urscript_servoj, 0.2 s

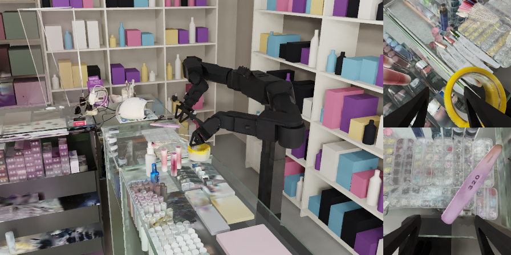R joints 86 123 -75 -140 -130 -78 7, 362 -248 52, 57 1 -82, 2 -100 0, 73. L joints 73 -64 -79 117 82 8 -47, 435 198 91, 48 -47 -74, -70 -71 0, 47. Camera 987 1688 742, -32 -88 -34, -94 34 0
servoj([1.5083, 2.1434, -1.3169, -2.4448, -2.2690, -1.3696, 0.1259]) # right
rq_move(70) # right
servoj([1.2761, -1.1115, -1.3726, 2.0402, 1.4261, 0.1389, -0.8287]) # left
rq_move(136) # left

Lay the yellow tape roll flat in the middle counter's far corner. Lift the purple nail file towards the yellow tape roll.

servoj([1.5098, 2.1434, -1.3179, -2.4448, -2.2656, -1.3705, 0.1276]) # right
rq_move(66) # right
servoj([1.2738, -1.1098, -1.3760, 2.0428, 1.4224, 0.1341, -0.8270]) # left
rq_move(138) # left
